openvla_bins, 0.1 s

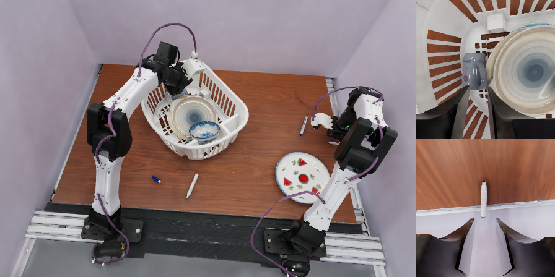R 541 2 997, 0 51 86, 23 -84 50, 34. L -117 -204 987, 37 -4 93, 50 85 -16, 29. Camera 906, 1 -49 -87

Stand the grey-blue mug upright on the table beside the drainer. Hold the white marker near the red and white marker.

128 128 128 128 128 128 99 128 127 128 128 128 128 87
